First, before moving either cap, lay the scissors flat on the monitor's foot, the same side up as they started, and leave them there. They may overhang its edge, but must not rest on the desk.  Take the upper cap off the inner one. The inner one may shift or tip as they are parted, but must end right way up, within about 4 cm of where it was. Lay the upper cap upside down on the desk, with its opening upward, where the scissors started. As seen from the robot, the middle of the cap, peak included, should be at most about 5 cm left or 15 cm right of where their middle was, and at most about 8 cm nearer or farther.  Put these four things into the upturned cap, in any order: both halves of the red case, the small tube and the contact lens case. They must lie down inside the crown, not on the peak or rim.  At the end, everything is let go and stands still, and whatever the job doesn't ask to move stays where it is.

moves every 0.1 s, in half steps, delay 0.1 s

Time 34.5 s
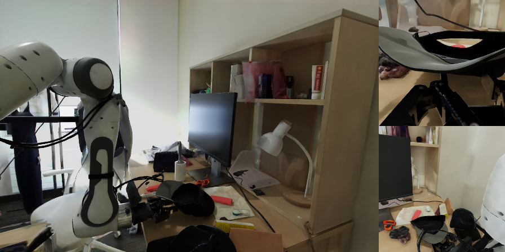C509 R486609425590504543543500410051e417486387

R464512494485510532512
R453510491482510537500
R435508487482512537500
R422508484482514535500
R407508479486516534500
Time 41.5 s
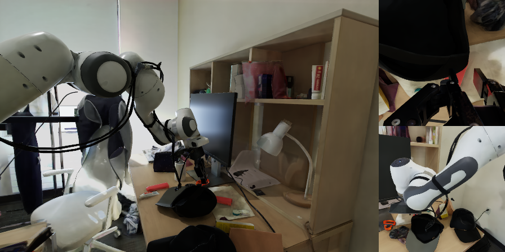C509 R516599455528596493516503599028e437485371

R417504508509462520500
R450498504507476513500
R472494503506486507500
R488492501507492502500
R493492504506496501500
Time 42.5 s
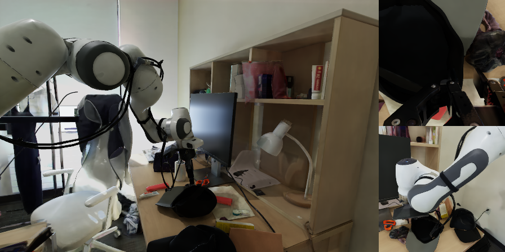C509 R504600456517599501497500600028e438480366

hold
hold
hold
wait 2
R509516502499492502500
R517532504499486502500
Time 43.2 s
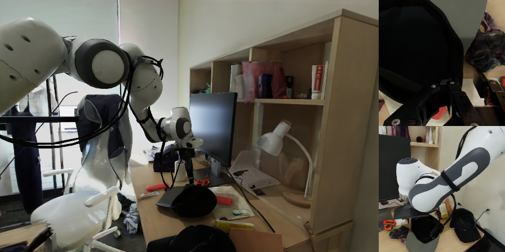C509 R503599456517599501496499600028e438479366

R518546506499486504500
R519558510501490504500
R516560515500494502500
R514558517
R514542517
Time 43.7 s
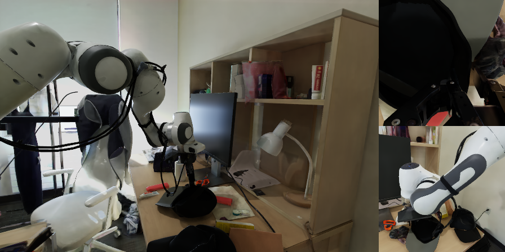C509 R504605455515599501490500599028e440482366

R516528517
R518516514501498498472
R518510514501498496472
R515510513499498496475
R515510511499500496485
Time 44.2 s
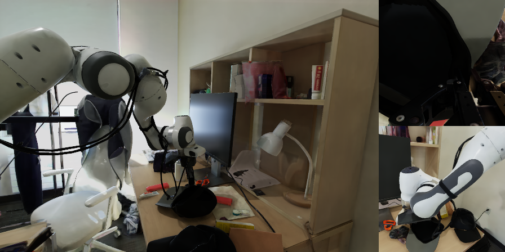C509 R504608456514599502489499599012e441485367

R513512509500500498492
R510512506498500499492
R507510502498500499492
R504506501
R502504500
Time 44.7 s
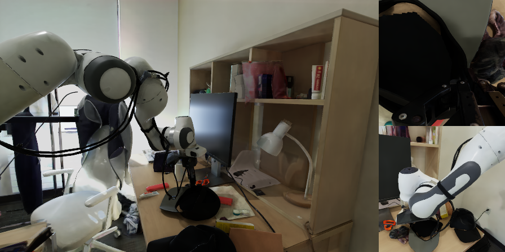C509 R505609457515599503489499599008e442487368

R500504498
R499504496
R499502496
R499502496
R499502496
R499502496
R499502496
R499502496
R499502496
R499502496
R499502496
R499502496
R499502496
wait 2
R488502486500494500492
R478502477500490500492
R469502466500484500492
R459500457500480502492
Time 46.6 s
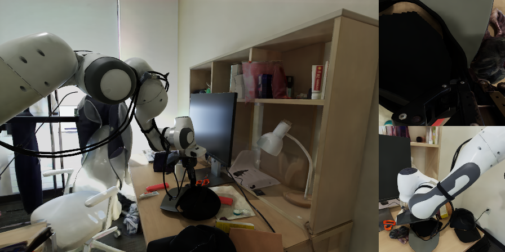C509 R506610457516599502488500599008e441487368

R450500448500478502492
R445500441501478504492
R442498438499478504492
R439496437499478506492
R440496438499478506492
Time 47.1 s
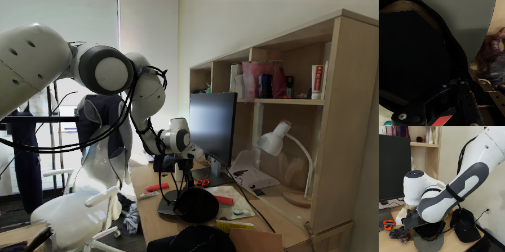C509 R501610452517598504477501597008e441482365

R441494442501478506492
R450492455501484504492
R459492467501490504492
R465492476501494504518
R471492482501494504518
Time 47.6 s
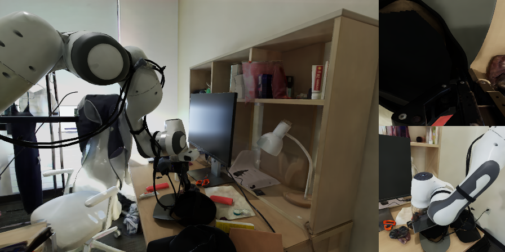C509 R497611446516599504469501595008e440477361

R476490485501496504517
R484484492503496503509
R491478496
R496476499
R498480499
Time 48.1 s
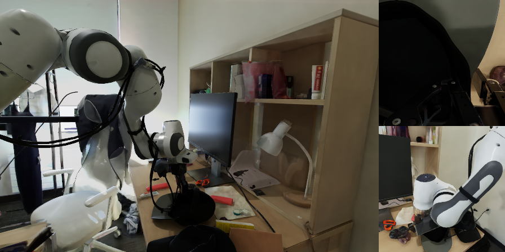C509 R494612444514599505468500595026e440476360

R498488500
R496498501
R499504502
R499506502
R500506502
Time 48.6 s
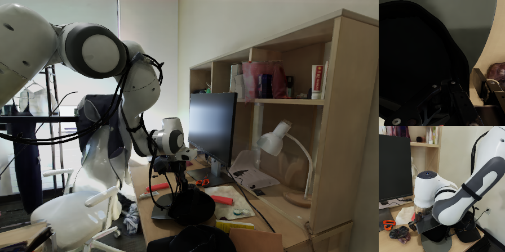C509 R493609444515599506467500594026e439474359

R503504503
R503504503
R503504503
R503504503
R503504503
R503504503
R503504503
R503504503
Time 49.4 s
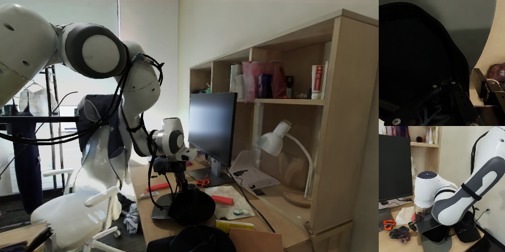C509 R493609444514599506467499594026e439474359

R503502503
R503500503
hold
hold
hold
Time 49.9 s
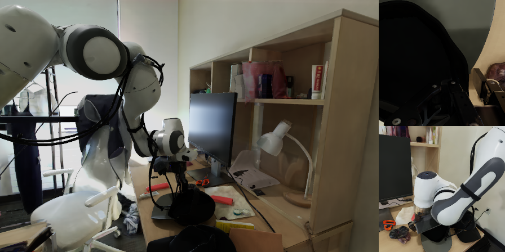C509 R493610444514599506467499594026e440475359

hold
hold
hold
R501500496
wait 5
R500478500
R500454500
R500420500
R500390498500502498500
R524390498496520493525
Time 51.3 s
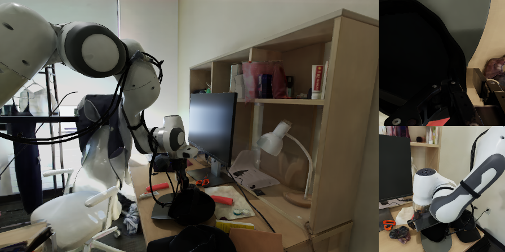C509 R494605445515599505467500594026e438473359

R546404495494538485525
R569440498490556478522
R583474504490568474512
R595498510489572470500
R605512518488574466500
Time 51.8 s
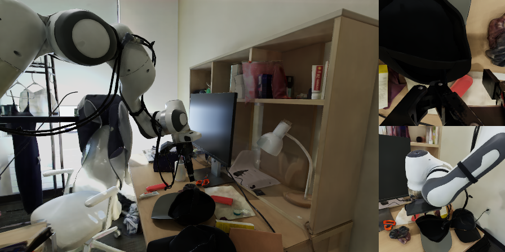C509 R504590445524597495493507600051e433470361

R621540524490570465500
R637560531490568465500
R632590536494548475500
R624610538498532482500
R603606533499518488500
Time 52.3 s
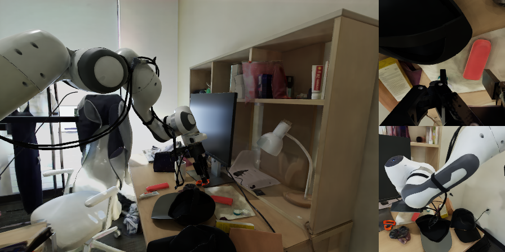C509 R522596447534591476532512594051e435486374

R584590525500512492500
R558556519502508493500
R538528513502504493500
R525510508
R519500502
